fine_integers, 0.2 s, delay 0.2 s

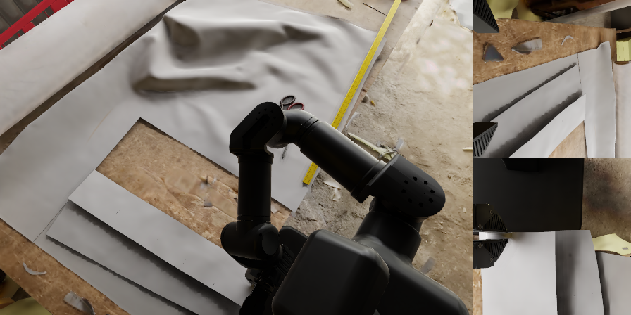R 140 22 53, 0 16 -99, 100 6 0, 9. L 370 335 127, 78 -23 -59, -26 -97 3, 108. Camera 190 51 1034, 21 -31 -93, -84 -55 0
14029,2184,5340,-20752,-21982,-1722,892,36990,33454,12671,26573,-3278,13465,10780

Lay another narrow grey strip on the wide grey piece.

13944,4445,3960,-20804,-22173,-1442,0,36990,33453,12671,26573,-3278,13465,10780
